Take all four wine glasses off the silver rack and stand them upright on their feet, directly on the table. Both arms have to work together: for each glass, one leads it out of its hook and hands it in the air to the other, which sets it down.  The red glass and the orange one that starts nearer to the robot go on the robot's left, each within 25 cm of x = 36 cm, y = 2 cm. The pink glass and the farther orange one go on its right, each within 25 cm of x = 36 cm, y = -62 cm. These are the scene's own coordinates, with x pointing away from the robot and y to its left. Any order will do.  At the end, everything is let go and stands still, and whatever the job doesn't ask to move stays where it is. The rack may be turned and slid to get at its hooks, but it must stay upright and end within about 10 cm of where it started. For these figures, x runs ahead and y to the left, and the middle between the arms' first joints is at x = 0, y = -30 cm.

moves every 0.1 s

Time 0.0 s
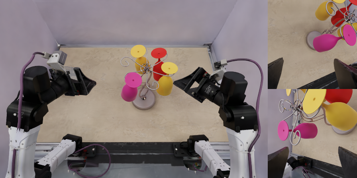C560 R550650341451542576567574503090 L453644342546542578587459472090

L512498498503513505500
L524497497506526509500
L536494499509537512500
L543489500512544513500
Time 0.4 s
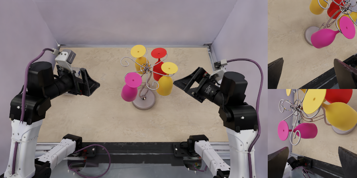C560 R550650341451542576567574503090 L459645343557545569582466455090

L548484500515548512500
L549482499517550511500
L550483498518552509500
L549486498519552507500
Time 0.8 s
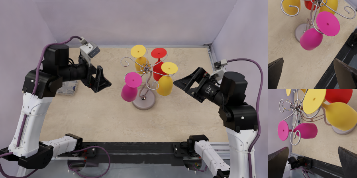C560 R550650341451542576567574503090 L472644347575549546561478424090

L549487495520552504500
L550489494520551501500
L551489500521546498500
L551488507521541495500
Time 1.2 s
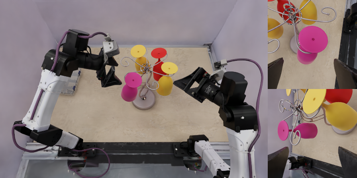C560 R550650341451542576567574503090 L489644352587548512516496401090

L544495506517532494500
L538502502512524494500
L523508492506516496500
L514509487502511496500
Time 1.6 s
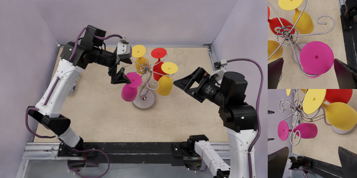C560 R550650341451542576567574503090 L499648355588547497495504400090

L507505488501508497500
L503498490501506496500
L502487490504505495500
L502486490503505495500
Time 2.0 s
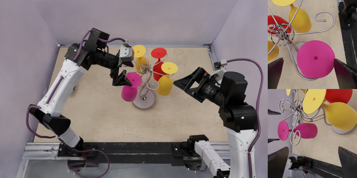C560 R550650341451542576567574503090 L500652354588548495493502400090

L502486490503504495500
L502486490503504495500
L501487490503504495500
L500489492502503496500
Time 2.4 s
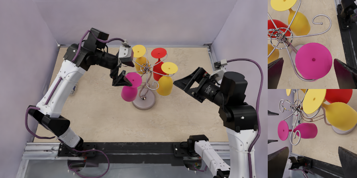C560 R550650341451542576567574503090 L501649353589545493490504401090

L500494495501502498500
hold
L501503502
L500504503
